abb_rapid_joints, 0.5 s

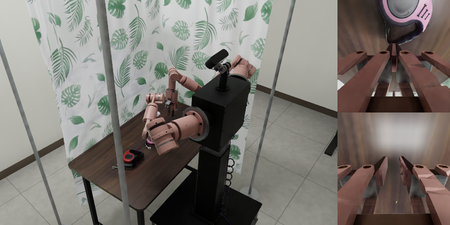R joints -54 115 -107 90 0 -124 129, 409 -204 98, 0 6 -100, 100 5 0, 22. L joints -131 -121 128 -65 -17 88 -159, 385 -36 71, 3 -32 -95, 100 5 1, 0. Camera -590 1210 1295, 48 -67 -56, -81 -58 0
T_ROB_R: MoveAbsJ [-54.2,114.9,-106.9,90.1,0.5,-123.6,128.5], vmax, fine, tool0;
T_ROB_R: g_MoveTo 21.6;
T_ROB_L: MoveAbsJ [-130.7,-120.8,128.0,-65.3,-16.9,88.2,-158.7], vmax, fine, tool0;
T_ROB_L: g_MoveTo 0.0;

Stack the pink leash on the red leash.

T_ROB_R: g_MoveTo 23.3;
T_ROB_L: MoveAbsJ [-130.1,-122.0,128.6,-66.3,-14.9,94.5,-159.9], vmax, fine, tool0;
